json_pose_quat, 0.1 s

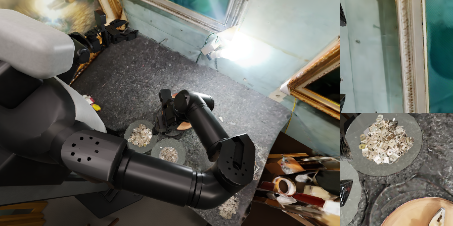R 214 -224 114, -19 19 -96, 69 -68 -26, 27. L 597 225 243, 96 -14 -23, -15 -99 0, 92. Camera 58 -395 951, 30 21 -93, 57 -82 0
{"right": {"position": [0.214, -0.224, 0.114], "rotation": [0.123, -0.915, -0.382, 0.051], "gripper": 0.027}, "left": {"position": [0.597, 0.225, 0.243], "rotation": [0.047, 0.783, -0.056, 0.618], "gripper": 0.092}}

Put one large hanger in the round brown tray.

{"right": {"position": [0.211, -0.220, 0.112], "rotation": [0.115, -0.927, -0.355, 0.046], "gripper": 0.021}}
